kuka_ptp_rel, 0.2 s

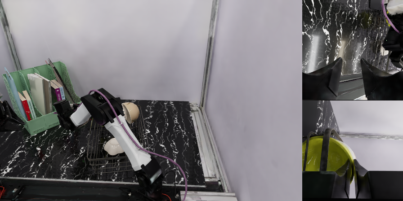R joints 55 134 89 27 79 -72, 417 -4 154, 91 -41 -6, 6 -1 100, 7. L joints 25 47 43 -51 38 -15, 208 284 182, 68 -35 -64, 21 -75 63, 39. Camera -547 -319 732, 87 4 -48, 4 -100 0

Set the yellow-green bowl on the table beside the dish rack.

R: PTP_REL {A1 0.10, A2 1.59, A3 -1.52, A4 14.74, A5 0.42, A6 -12.73}
R: GRIP(0.0)
L: GRIP(38.9)
